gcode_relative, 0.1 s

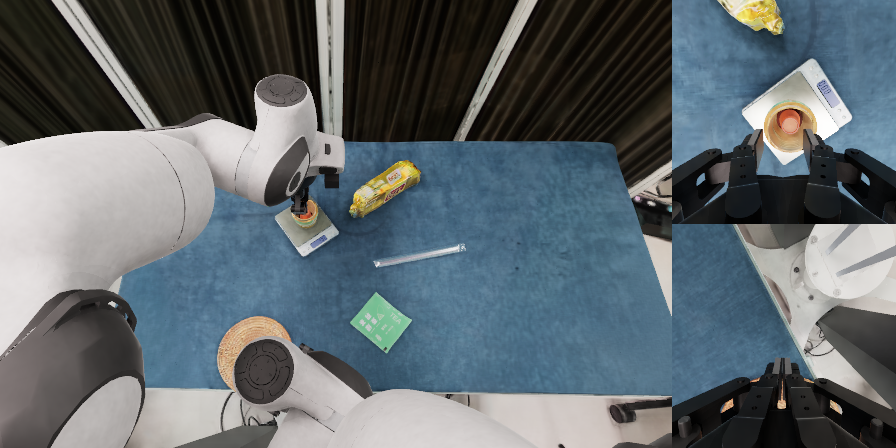R 197 56 53, 0 0 -100, -88 48 0, 1. L 554 48 106, 1 0 -100, -100 0 -1, 36. Camera 174 -29 843, 40 1 -92, 0 -100 -1

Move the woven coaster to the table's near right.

T1 G91 G1 X0.0 Y0.0 Z0.0 A0.0 B0.0 C0.0 S0.0
T2 G91 G1 X0.6 Y0.0 Z1.0 A0.0 B-0.2 C0.0 S36.3
